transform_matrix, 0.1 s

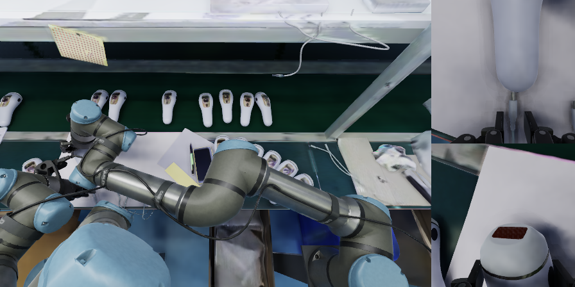R 425 546 45, -1 53 -85, 37 -79 -49, 68. L 260 477 35, 21 -5 -98, 42 -90 14, 24. Camera 77 4 757, 48 -1 -88, 0 -100 1
right matrix: 0.929 0.369 -0.005 0.425 0.316 -0.789 0.527 0.546 0.190 -0.491 -0.850 0.045; gripper: 0.068
left matrix: 0.884 0.418 0.211 0.260 0.438 -0.898 -0.054 0.477 0.167 0.140 -0.976 0.035; gripper: 0.024

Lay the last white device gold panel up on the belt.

right matrix: 0.930 0.369 -0.004 0.426 0.314 -0.786 0.533 0.532 0.194 -0.497 -0.846 0.081; gripper: 0.029
left matrix: 0.883 0.418 0.212 0.251 0.438 -0.898 -0.053 0.499 0.168 0.139 -0.976 0.066; gripper: 0.038
